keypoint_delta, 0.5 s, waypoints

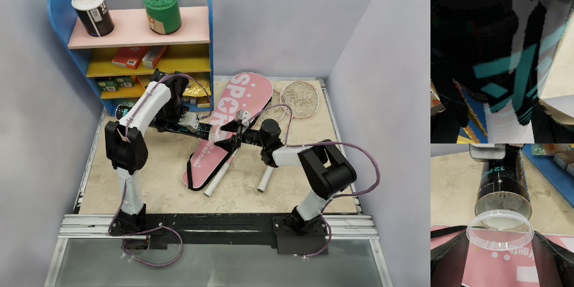R 14 787 475, -97 1 26, 26 1 97, 66. L -204 800 537, -9 100 1, -26 -2 -97, 66. Camera 954, 0 87 49, 100 0 0

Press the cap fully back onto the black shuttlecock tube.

R486500509510504541490502463 L500500500511501540490499461
